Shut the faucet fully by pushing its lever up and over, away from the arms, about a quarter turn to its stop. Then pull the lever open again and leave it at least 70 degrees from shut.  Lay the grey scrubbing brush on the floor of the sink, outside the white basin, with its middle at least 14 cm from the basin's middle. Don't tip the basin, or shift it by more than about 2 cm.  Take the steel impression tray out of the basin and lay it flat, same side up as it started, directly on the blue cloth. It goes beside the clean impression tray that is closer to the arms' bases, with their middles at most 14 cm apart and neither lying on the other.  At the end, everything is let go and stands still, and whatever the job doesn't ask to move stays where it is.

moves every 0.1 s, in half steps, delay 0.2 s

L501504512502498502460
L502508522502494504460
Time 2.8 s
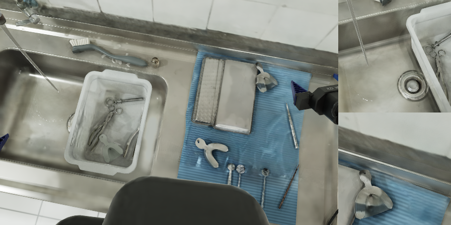C574 R584659320485562577598500519104e602658223 L398659291538559571589499454103e387617178

L506510526502494502460
L508512526502494502460
L506512526502494504460
L508512526502494504460
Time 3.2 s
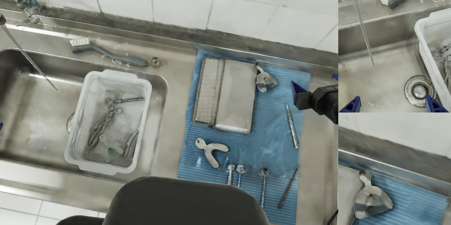C574 R584659320485562577598500519104e602658223 L398660295533558574591501458049e386616179

L506512526504494504475
L508512524504494504492
L505508514
L507510514500498502500
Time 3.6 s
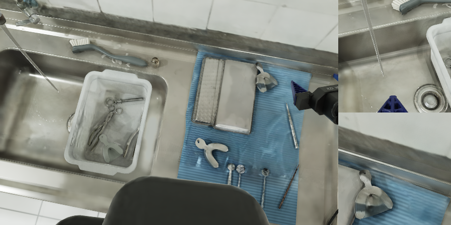C574 R584659320485562577598500519104e602658223 L398662302527556578593506464000e384612182

L502510522502494502500
L506512526502494504500
L506514524502494504500
L510514523502494504500
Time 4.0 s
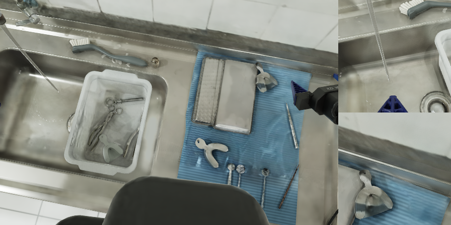C574 R584659320485562577598500519104e602658223 L398664306523555580594508467000e382609185

L508514524502494504500
L510512523502494504500e485532517
L508510524504494502500e487554511
L508506526506494502500
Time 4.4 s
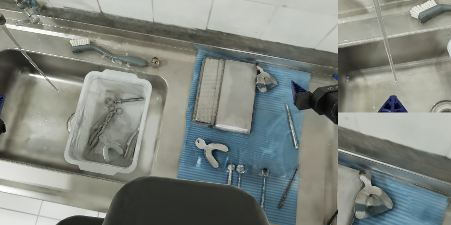C574 R584659320485562577598500519104e602658223 L399666311517555582595512473000e379605191

L506510526504492504500
L508508528506490506500
L510508527506490504500
L510508527506492504500
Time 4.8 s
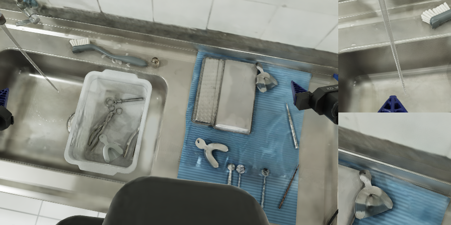C574 R584659320485562577598500519104e602658223 L399668316510552585596516479000e377618194

L508508528506492504500
L507506518502494502500
L507506518504494502500
L506508524506490506500
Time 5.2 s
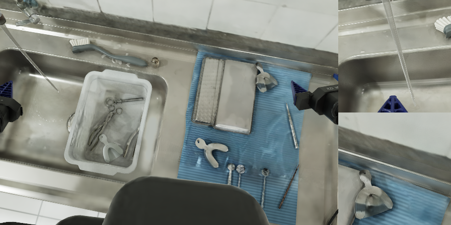C574 R584659320485562577598500519104e602658223 L400670322502549587597520487000e377631200

L510510525506488504500
L512508527506488504500
L508510528506488506500
L510510527506488506500
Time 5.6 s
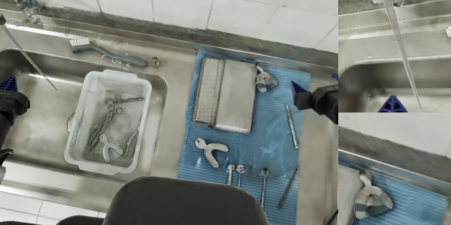C574 R584659320485562577598500519104e602658223 L399671326493545589597525495000e377639205

L506512528506488506500
L506512528506486506500
L506514526506486506500e535562540
L507510520504492504500e528544524
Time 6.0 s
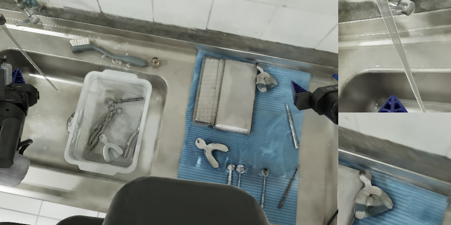C574 R584659320485562577598500519104e602658223 L400673332482540590595530506000e381650213

L503510520504490504500
L502510524507486508500
L506514526508484505500
L506514526508484505500
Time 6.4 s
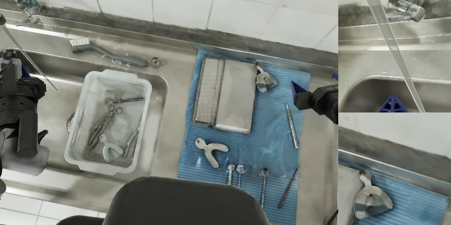C574 R584659320485562577598500519104e602658223 L400674337470534589592534518000e388661221

L506516528507484508500
L506514528507486508500
L506514526506488506500
L504514522504488506500
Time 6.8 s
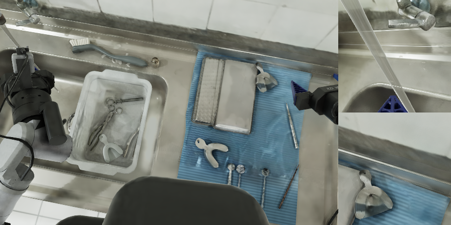C574 R584659320485562577598500519104e602658223 L401676343459526587587538530000e397669228

L503512516502490504500
L503510516504490504500
L501508516504490504500
L503510514502492504500
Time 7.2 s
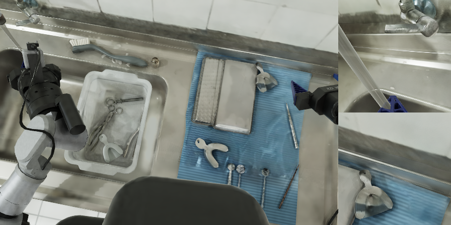C574 R584659320485562577598500519104e602658223 L401677346452521585584540538000e402673233

L503506514504492504500
L503508512502492504500
L503508510502494504500
L501506510502494502500
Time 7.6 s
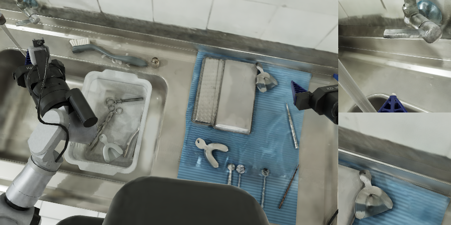C574 R584659320485562577598500519104e602658223 L401678349445517582579541545000e408675237

L503508510502494502500
L503504508502496502500
L502506506
L499492512
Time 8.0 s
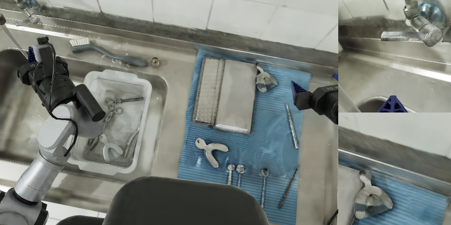C574 R584659320485562577598500519104e602658223 L401679351442514580577542548000e410676240

L499480518
L497484512
L496494504
hold
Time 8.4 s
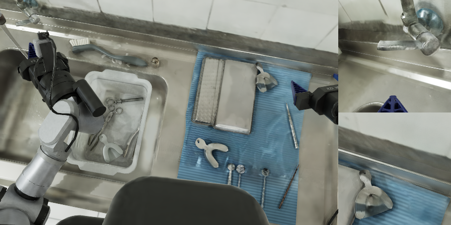C574 R584659320485562577598500519104e602658223 L402677353442514580577541548000e411676242

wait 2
L493502511
L485504521
L484504523500500502500
L484504523
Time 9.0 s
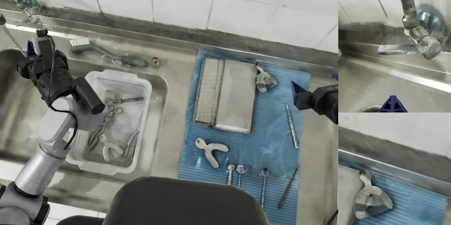C574 R584659320485562577598500519104e602658223 L401677355442515580577542548000e411675243

L486504525
L484502525
L484504523
L484504523
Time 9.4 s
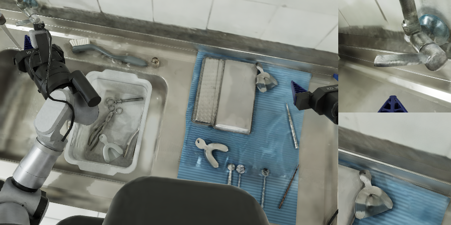C574 R584659320485562577598500519104e602658223 L397678360442514580577542548000e410674247

L485504521
L489494521
L496484522
L505474520
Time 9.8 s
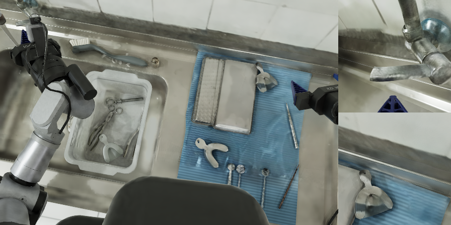C574 R584659320485562577598500519104e602658223 L394678364442514580577542548000e410673249

L511472513
L515472513
L521468517
L521476517
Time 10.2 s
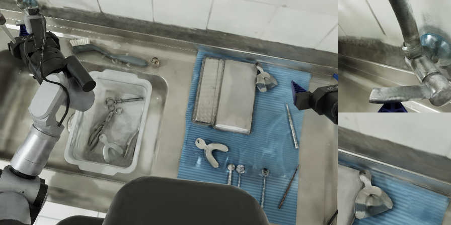C574 R584659320485562577598500519104e602658223 L395674367441515580576543548000e411671253

L519486515
L517492513
L515492511
L515494511
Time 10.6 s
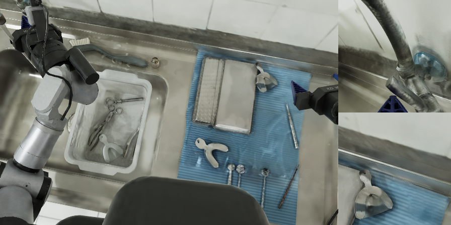C574 R584659320485562577598500519104e602658223 L398670370441514580576542549000e413670257

L515498509
L515498509
L513498509
L511498509
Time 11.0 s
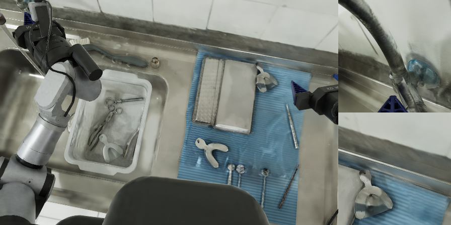C574 R584659320485562577598500519104e602658223 L400669372441514580576542549000e414669259

L511500507
L510500505
L510502505
L508502505
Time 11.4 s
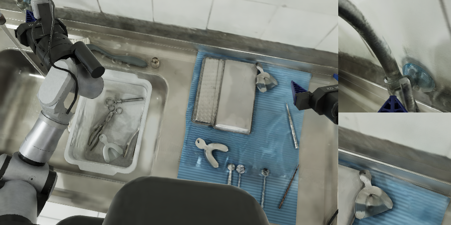C574 R584659320485562577598500519104e602658223 L401669373441514580576542549000e416669260

L508502505
L510502505
L510502505
L511502507
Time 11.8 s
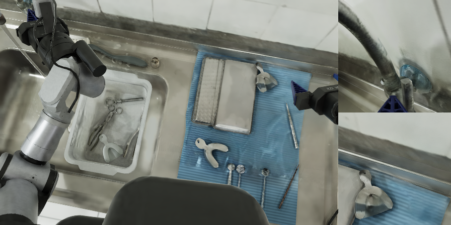C574 R584659320485562577598500519104e602658223 L402669374441514580576543549000e416669261

L511502507
L510502505
L510502505
L511502507
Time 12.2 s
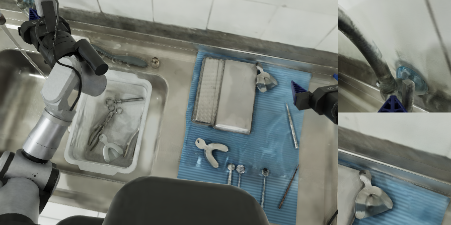C574 R584659320485562577598500519104e602658223 L403669375441514580576542549000e417669262

L511502507
L510502503
L510504503
L510504503
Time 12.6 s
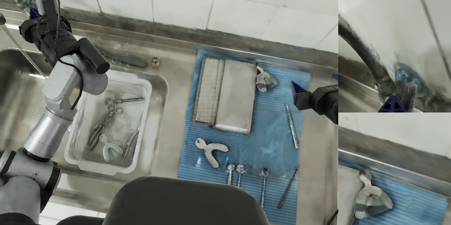C574 R584659320485562577598500519104e602658223 L403669376441514579576543549000e418668263

L510504503
L510504503
L510504503
L510504503
L510504503
L514504493
L515504485500500500500
L521506482
L525506486
L528510498500502500500
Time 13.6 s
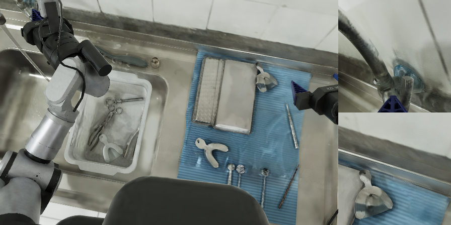C574 R584659320485562577598500519104e602658223 L405669373440514579576543550000e419669262

L527512508
L521512517
L518510521
L502506522
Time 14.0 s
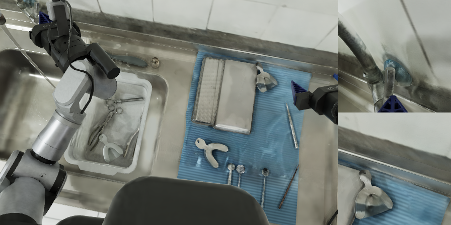C574 R584659320485562577598500519104e602658223 L409671374441514579576543549000e421670262

L490502523
L481496511
L478490502
L481488491
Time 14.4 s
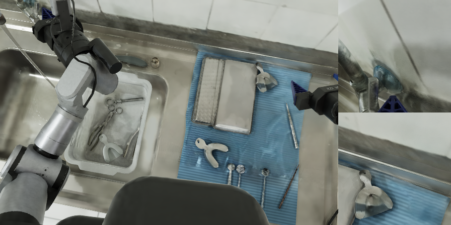C574 R584659320485562577598500519104e602658223 L409672378441514580576543549000e422669265

L477484484
L479488479
L476490478
L476496478
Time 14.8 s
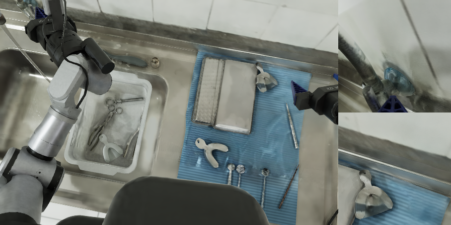C574 R584659320485562577598500519104e602658223 L405670376442514580576543548000e419669263

L476500478
L476504478
L477508480
L477512482
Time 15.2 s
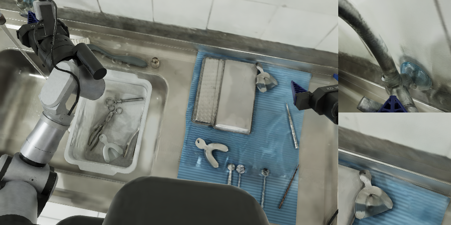C574 R584659320485562577598500519104e602658223 L401669372441514580576543549000e415670259

L479514481
L499508484498500496500
L519502489496500494500
L529496490496502494500
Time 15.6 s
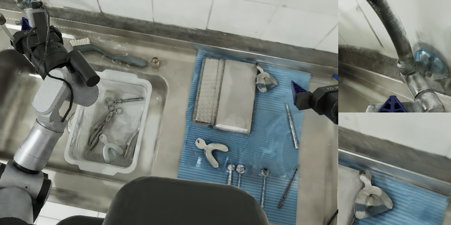C574 R584659320485562577598500519104e602658223 L397672368441515579576543549000e413671256

L531494492496502494500
L530494492494502494500
L530494494496502496500
L524494496498500496500
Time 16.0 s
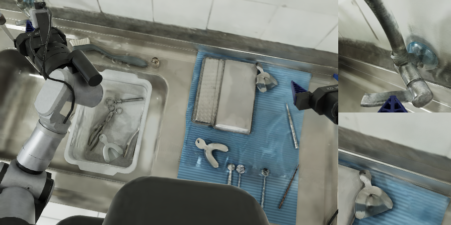C574 R584659320485562577598500519104e602658223 L402671366442520579578542546000e415671257

L544476497487500491526
L568452495477502484526
L550454502489502487518
L516480503e521500511
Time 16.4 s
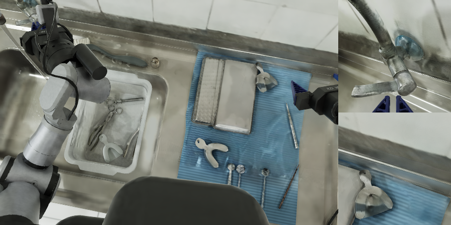C574 R584659320485562577598500519104e602658223 L411667365443533576580542542023e418670261

Le510506495
hold
hold
hold
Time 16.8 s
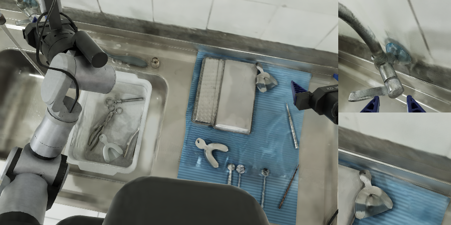C574 R584659320485562577598500519104e602658223 L413665365444534576581541542025e422668265

L504504502500500498500e500500500
L513514507499500492500e502496506
L527524512499500484500e505490514
L537534515496498476500e506484522
L545542519494498470500e508478528
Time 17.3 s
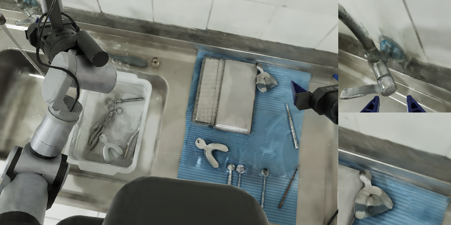C574 R584659320485562577598500519104e602658223 L415667366446537576583537542025e423668266

L551546518492494467500e510474531
L555550514489490463500e513470535
L561550508489486461500e513466537
L558548500487482459500e513462537
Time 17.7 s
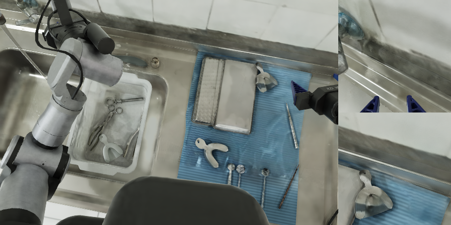C574 R584659320485562577598500519104e602658223 L425677369454553572588517543025e424663271

L558544494483478459500e515460537
L551538486481474461500e517456537
L549530481481470463500e515454535
L542522475480466467500e514454533
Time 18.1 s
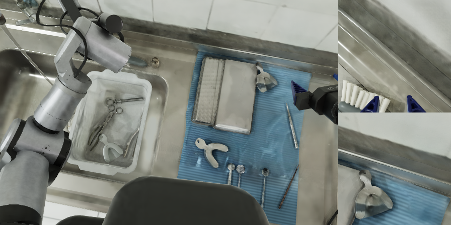C574 R584659320485562577598500519104e602658223 L440689368466575557581493558025e427655279

L538514471480466471500e516454529
L534508470482464473500e514456525
L528502468482466477500e512458521
L524496470483468483500e511460519
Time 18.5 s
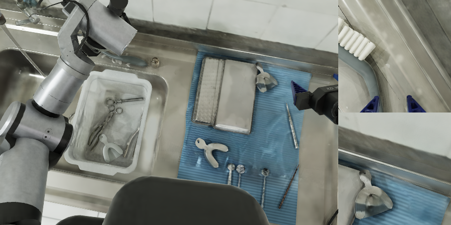C574 R584659320485562577598500519104e602658223 L448693362473588539564486576025e430647285

L520492475485470485500e511464515
L515490479489476489500e509472511
L509492485491482493500e507480508
L505494492494490496500e504488506
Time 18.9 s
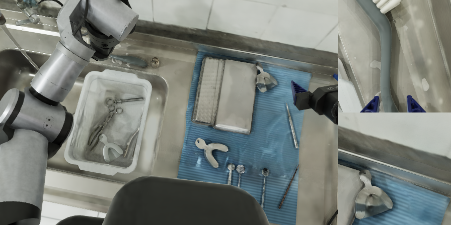C574 R584659320485562577598500519104e602658223 L454692356479595523543488589025e432639288

L502496496e502494502
hold
hold
hold
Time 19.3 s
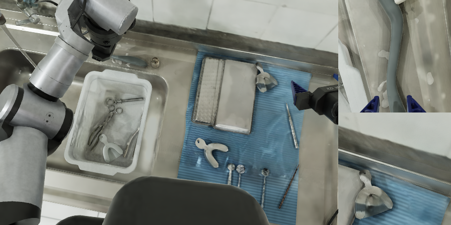C574 R584659320485562577598500519104e602658223 L454692354480596518537490592025e433637289

hold
L498512502500508500500
L494524504502514500500
L490530503502516500500
L494520502500512500500e478498498
L496520504e484490501
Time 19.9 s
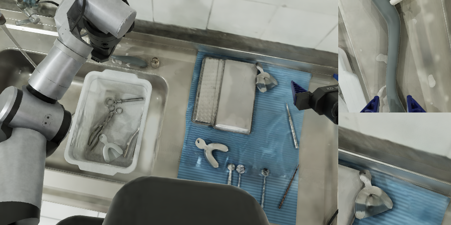C574 R584659320485562577598500519104e602658223 L454694354481596520543489590025e431638289

L491522509
L492528505500502500500
L494524502
L496514502
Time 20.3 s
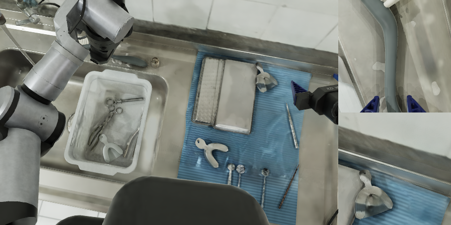C574 R584659320485562577598500519104e602658223 L453699355482596521546489588025e429638288

L498504502
L500502500500500500480
L500500500500500500480
L500500500500500500491
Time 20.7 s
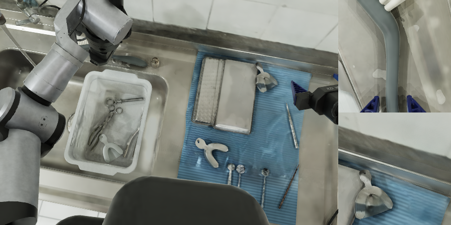C574 R584659320485562577598500519104e602658223 L452701356482596521547489588015e429639288

hold
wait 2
L499462490500504500500
L499424480500506500500
L500412468502518500500e444456500
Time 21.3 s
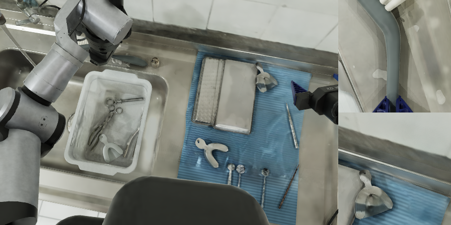C574 R584659320485562577598500519104e602658223 L452700355482596521547490588007e427638288

L501422452502530500500e429456493
L492432446502534504500
L498436446502534502500
L498436444502532500500
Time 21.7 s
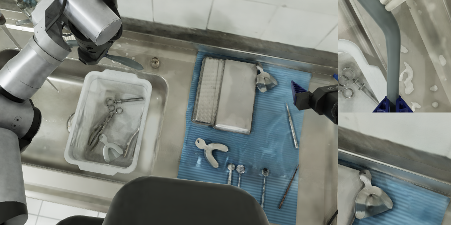C574 R584659320485562577598500519104e602658223 L452684347486596523559490580007e417631287

L496434444502532500500e443444482
L496460470502520500500
L498486494502508502500
hold
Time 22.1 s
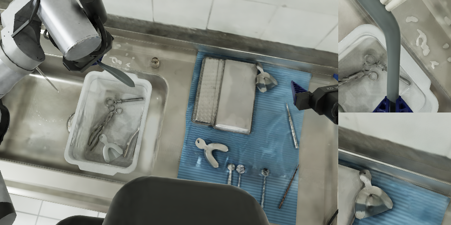C574 R584659320485562577598500519104e602658223 L451672336491596526575489565007e407624284

hold
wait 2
L496504498e496500498
L486516499498504498500e483502489
L470532496494510494500e464504478
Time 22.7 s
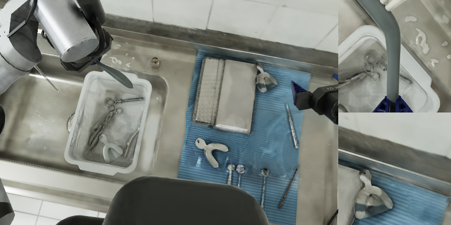C574 R584659320485562577598500519104e602658223 L451671335491596527577490563007e405623283

L451546491492514495500e449504465
L437556488494514494500e439500454
L428564481493516492500e432494445
L416566474493520492500e429488435
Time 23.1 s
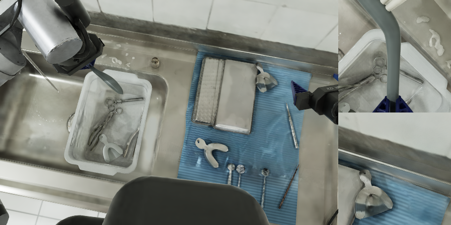C574 R584659320485562577598500519104e602658223 L444678335497597524582489557007e398623278

L408562468496520494500e433480429
L403556463498518496500e439470426
L401550459500518498500e447458426
L399542457504518500500e457450427
